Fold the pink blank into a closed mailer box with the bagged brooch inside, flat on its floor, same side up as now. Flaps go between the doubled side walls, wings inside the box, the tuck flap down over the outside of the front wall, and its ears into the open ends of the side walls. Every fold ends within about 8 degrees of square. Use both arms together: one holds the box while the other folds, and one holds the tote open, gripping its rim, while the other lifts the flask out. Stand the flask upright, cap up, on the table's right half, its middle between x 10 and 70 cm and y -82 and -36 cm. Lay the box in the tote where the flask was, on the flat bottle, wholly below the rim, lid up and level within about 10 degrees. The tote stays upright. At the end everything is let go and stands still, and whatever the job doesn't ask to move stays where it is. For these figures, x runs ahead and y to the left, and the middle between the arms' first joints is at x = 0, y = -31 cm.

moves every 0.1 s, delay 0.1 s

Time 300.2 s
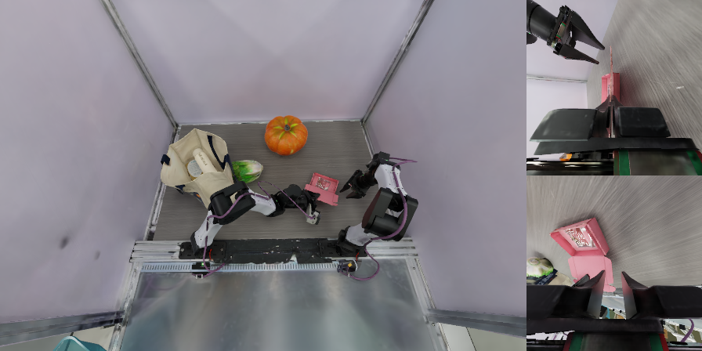C560 R588717348476595520569531435033 L559721346594530513479585452001

R488500500511497513495
R489503497511499514500
R490502499510499512500
R490500502510497509500
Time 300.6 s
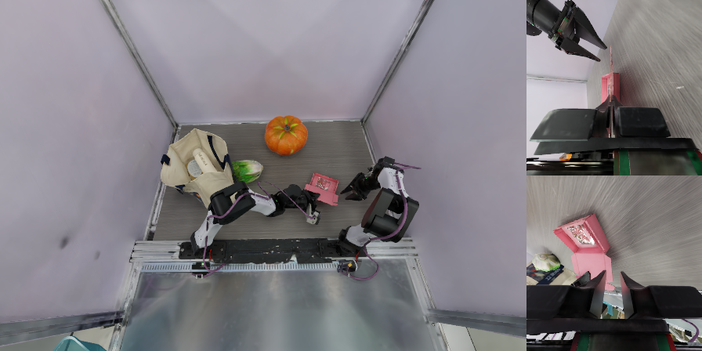C560 R587718346468592523564539434029 L559721346594530513479585452001

R489497505510496506500
R490497505509496505500
R490498503508497505500
R491498503508497505500
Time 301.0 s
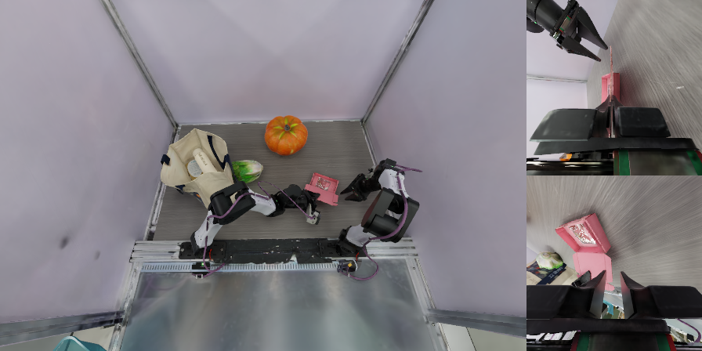C560 R587719346466591525563542435029 L559721346594530513479585452001

R492497503507497504500
R495497504505498503500
R497497504503499502500
R498499501
